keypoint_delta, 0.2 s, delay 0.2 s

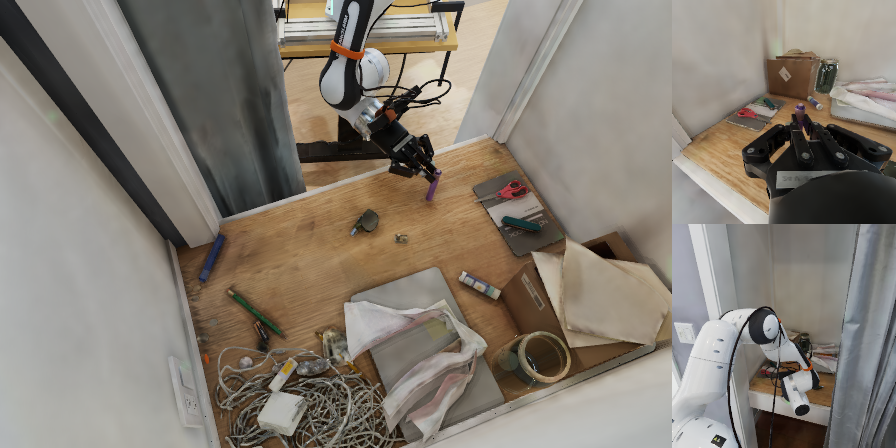R 223 901 583, 71 20 -68, -69 0 -72, 17. Camera 993, 0 89 45, 100 0 0

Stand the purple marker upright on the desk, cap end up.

R500499502487502487511502512
